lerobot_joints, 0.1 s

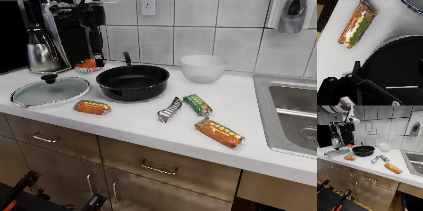R joints 3 0 2 -130 -2 128 60, 513 40 131, -2 -2 -100, 83 56 -2, 87. Camera 9 -336 293, 83 30 -47, 33 -94 -2
{"j1.pos": 3.1, "j2.pos": -0.3, "j3.pos": 1.8, "j4.pos": -129.5, "j5.pos": -1.5, "j6.pos": 128.4, "j7.pos": 59.8, "grip.pos": 100}

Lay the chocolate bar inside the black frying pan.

{"j1.pos": 1.0, "j2.pos": -1.7, "j3.pos": -0.7, "j4.pos": -131.1, "j5.pos": -1.2, "j6.pos": 129.8, "j7.pos": 47.5, "grip.pos": 100}
